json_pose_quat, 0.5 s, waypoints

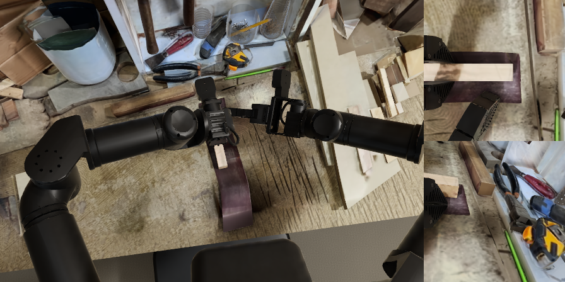R 503 -59 16, 39 67 -63, 5 -70 -71, 0. L 431 -17 28, 8 0 -100, 7 -100 1, 26. Camera 153 32 993, 26 -3 -96, -13 -99 0
{"right": {"position": [0.503, -0.059, 0.016], "rotation": [0.382, -0.902, 0.053, -0.193], "gripper": 0.000}, "left": {"position": [0.431, -0.017, 0.028], "rotation": [0.002, 0.999, 0.037, 0.038], "gripper": 0.026}}

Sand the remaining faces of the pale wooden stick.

{"right": {"position": [0.500, -0.060, 0.012], "rotation": [0.378, -0.905, 0.053, -0.189]}, "left": {"position": [0.448, -0.014, 0.025], "rotation": [-0.001, 0.998, 0.040, 0.040], "gripper": 0.000}}
